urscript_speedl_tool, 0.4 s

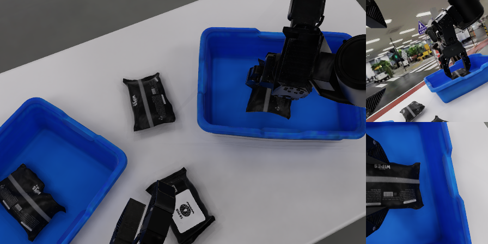R 182 759 438, 5 94 34, 97 4 -25, 66. L -41 576 173, 27 13 95, -45 89 1, 93. Camera 810, 0 90 43, 100 0 0

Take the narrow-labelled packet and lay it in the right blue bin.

speedl(in_tool([-0.007, 0.004, 0.036, -0.02, 0.01, -0.02]), a=5) # right
rq_move(192) # right
speedl(in_tool([-0.026, 0.007, -0.027, 0.00, 0.00, 0.00]), a=5) # left
rq_move(25) # left
